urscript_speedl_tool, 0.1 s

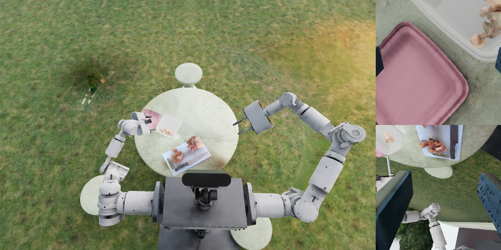R 269 1011 550, -68 72 -11, 40 24 -89, 51. L -291 1254 732, 38 80 47, 34 35 -87, 93. Camera 1355, -2 87 50, 100 2 0

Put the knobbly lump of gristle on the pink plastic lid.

speedl(in_tool([0.000, 0.000, 0.000, 0.00, 0.00, 0.00]), a=5) # right
rq_move(120) # right
speedl(in_tool([0.100, 0.015, -0.032, -0.22, -0.19, -0.65]), a=5) # left
rq_move(1) # left
